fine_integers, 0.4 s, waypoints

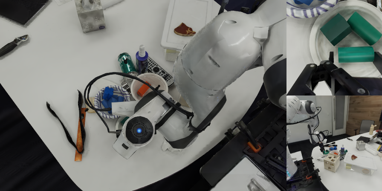R 458 340 31, 27 -15 -95, -57 -82 -3, 70. Camera 219 508 918, 34 -30 -89, -65 -76 0
45809,33957,3089,28993,-9080,4761,6974

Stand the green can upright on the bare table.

44920,33816,5373,28977,-9029,4708,7023
